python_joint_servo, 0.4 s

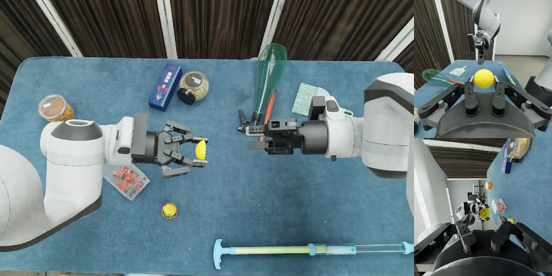R joints 20 15 -31 -130 78 87 -97, 483 -88 244, -4 98 -21, -5 -21 -98, 70. L joints -16 8 16 -142 -89 103 103, 454 28 209, 9 -97 -24, -99 -10 2, 45. Camera 242 -3 844, 36 3 -93, 10 -100 1
right.servo_j([0.352, 0.264, -0.545, -2.269, 1.357, 1.512, -1.697])
right.gripper.move(0.070)
left.servo_j([-0.281, 0.143, 0.287, -2.485, -1.551, 1.789, 1.801])
left.gripper.move(0.045)

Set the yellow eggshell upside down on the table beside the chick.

right.servo_j([0.404, -0.069, -0.558, -2.406, 1.099, 1.906, -1.332])
left.servo_j([-0.381, -0.066, 0.194, -2.608, -1.381, 2.235, 1.602])
left.gripper.move(0.005)
